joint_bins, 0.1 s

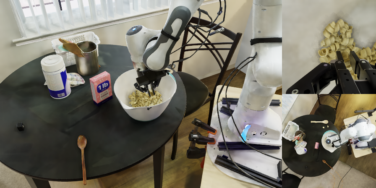R joints -1 14 -4 -141 -13 145 59, 429 -58 97, -19 -13 -97, 75 62 -23, 18. Camera 185 801 839, 25 -72 -64, -95 -32 0

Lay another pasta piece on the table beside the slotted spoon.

128 128 128 128 128 128 128 52
